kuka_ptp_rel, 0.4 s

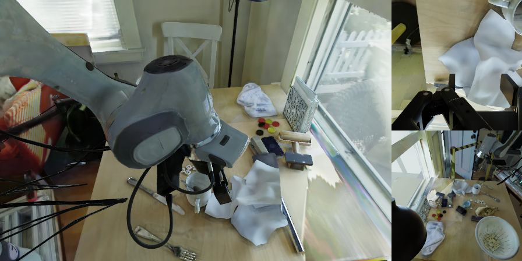R joints -9 0 -4 -143 -16 160 23, 525 -127 220, 26 -15 -95, 38 92 -4, 60. Camera 322 -356 694, 36 64 -68, 86 -51 -2

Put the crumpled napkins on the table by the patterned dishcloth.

PTP_REL {A1 2.70, A2 10.34, A3 -3.48, A4 6.81, A5 -9.55, A6 6.69, A7 15.52}
GRIP(59.8)
